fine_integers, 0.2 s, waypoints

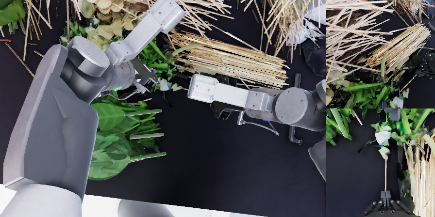R 337 -45 10, 6 24 -97, 100 -7 4, 1. L 360 100 23, 20 -54 -82, -59 -73 34, 0. Camera 264 237 715, 3 -25 -97, 19 -95 25
33698,-4548,976,-21812,-20442,-3083,104,36000,10035,2349,24987,-7491,4973,0

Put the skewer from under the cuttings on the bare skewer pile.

33925,-5459,1173,-21874,-20610,-3441,0,36024,10014,2396,24973,-7506,4994,0
